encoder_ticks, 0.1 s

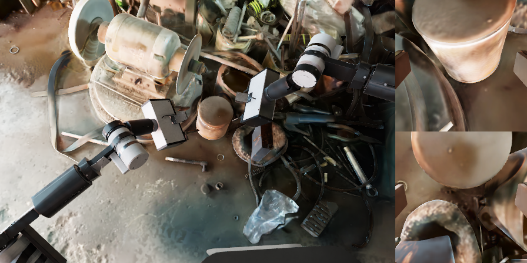R joints -9 104 -17 -41 95 53 -20, 593 16 210, 21 29 -93, 96 -27 13, 74. L joints -112 -72 142 -97 -37 47 26, 583 169 158, 38 -66 -65, -92 -34 -19, 74. Camera 222 201 950, 37 -6 -93, -5 -100 5
1949,3234,1856,1581,3131,2654,1823,74,778,1230,3668,946,1630,2579,2342,74

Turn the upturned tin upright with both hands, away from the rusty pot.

1920,3236,1795,1576,3130,2567,1929,74,778,1230,3668,946,1630,2579,2342,74
